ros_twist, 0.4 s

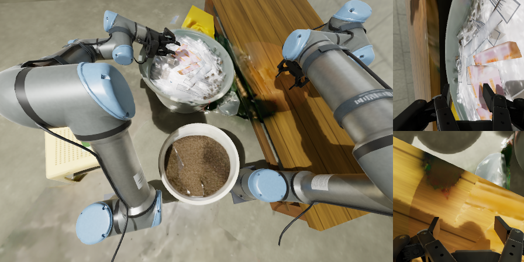R 428 -540 430, 0 0 -100, 88 47 0, 80. L 738 -58 392, 9 -84 -54, -8 53 -84, 51. Camera 71 1 972, 31 -13 -94, -18 -98 8

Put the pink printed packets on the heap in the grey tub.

right_twist: {linear: {x: 0.000, y: 0.000, z: 0.000}, angular: {x: 0.00, y: 0.00, z: 0.00}}
right_gripper: {position: 0.080}
left_twist: {linear: {x: -0.089, y: 0.021, z: 0.104}, angular: {x: 0.72, y: 0.14, z: 0.35}}
left_gripper: {position: 0.088}
